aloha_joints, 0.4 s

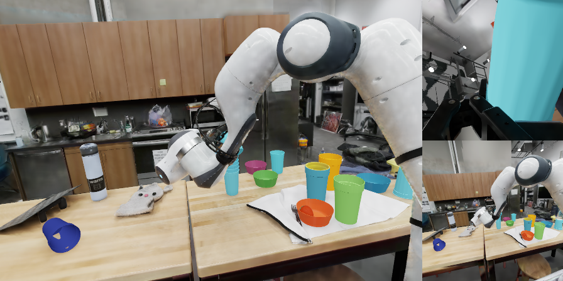R joints 37 29 6 -107 -94 75 84, 615 184 299, 56 -81 17, 60 26 -76, 71. Camera -199 452 489, 94 -23 -24, -26 -96 -8
[0.641, 0.506, 0.112, -1.863, -1.649, 1.308, 1.464, 0.81]

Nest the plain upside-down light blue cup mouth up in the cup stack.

[0.644, 0.655, 0.051, -1.700, -1.710, 1.208, 1.807, 0.36]
